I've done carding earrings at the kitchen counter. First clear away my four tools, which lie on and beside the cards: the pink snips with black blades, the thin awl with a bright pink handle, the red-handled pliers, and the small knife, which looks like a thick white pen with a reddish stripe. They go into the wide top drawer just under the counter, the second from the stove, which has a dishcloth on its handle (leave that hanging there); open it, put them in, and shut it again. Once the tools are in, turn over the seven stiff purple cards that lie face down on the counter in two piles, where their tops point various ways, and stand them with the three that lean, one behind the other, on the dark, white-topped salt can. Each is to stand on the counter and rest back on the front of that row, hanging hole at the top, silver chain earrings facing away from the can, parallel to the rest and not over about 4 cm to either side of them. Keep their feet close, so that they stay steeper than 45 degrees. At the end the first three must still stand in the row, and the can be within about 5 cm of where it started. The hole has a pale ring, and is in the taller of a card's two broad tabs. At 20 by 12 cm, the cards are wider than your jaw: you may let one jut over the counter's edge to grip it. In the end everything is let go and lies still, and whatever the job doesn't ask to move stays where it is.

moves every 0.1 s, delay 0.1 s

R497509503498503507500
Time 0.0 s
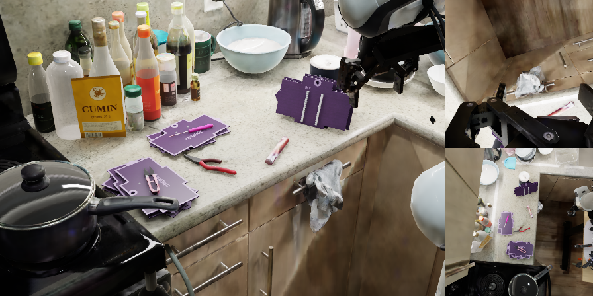C532 R568631501510598517407515467089e593527382

R494517506497507514500
R492525510496510520494
R491530512495511522494
R491532513494511522493
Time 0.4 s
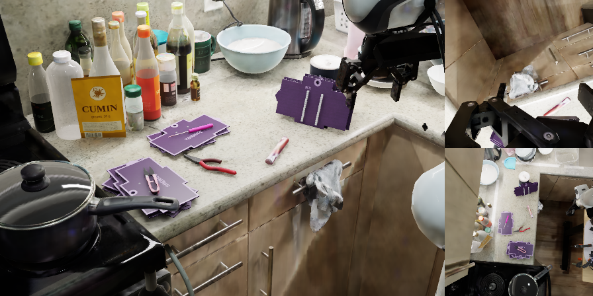C532 R566636503495599513403498476082e594526387

R490533514494511522500
R489532515495512522494
R489532516495512521500
R490532518496513520493
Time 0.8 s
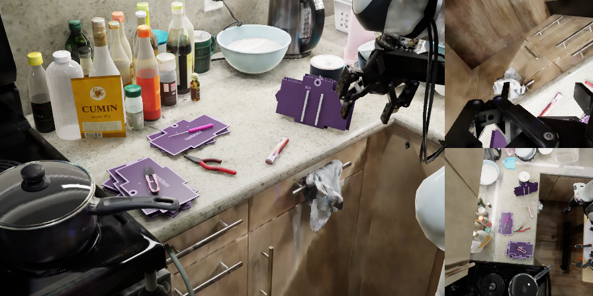C532 R563646505473596508404474490076e594525397

R491532519496514519500
R491532521496515518493
R492534522496515518500
R492536524497516517493
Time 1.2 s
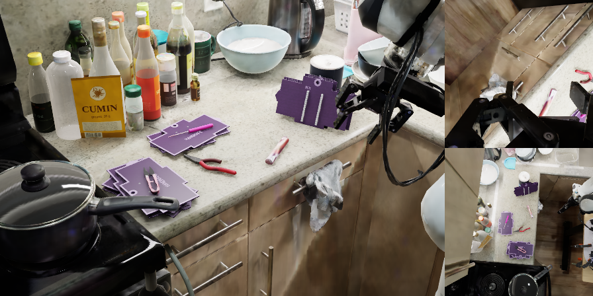C532 R559655508454588509412453508068e590526409

R493538524497516516500
R492539524497516515492
R491540524498516514500
R491541525499516513493
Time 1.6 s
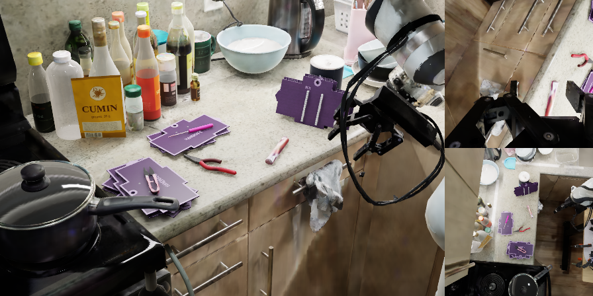C532 R555665513441579517425439525060e581528423

R492541525500517512500
R492541525502517511492
R492541525503517510500
R491542524505517509493
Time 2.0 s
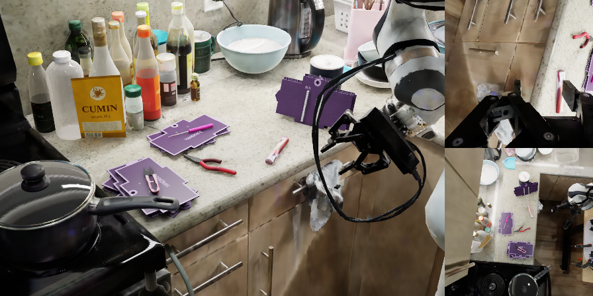C532 R552677519436572529439430538052e570534436

R492542524506517508500
R492542523508517507491
R492541523509516507500
R495529518508511505500
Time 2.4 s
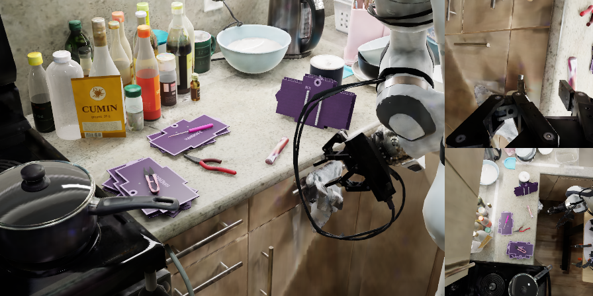C532 R549689524438564545453424544042e562542446

R496527517508510504500
R497523517508510503500
R496521517509510504500
R498516512507507503500
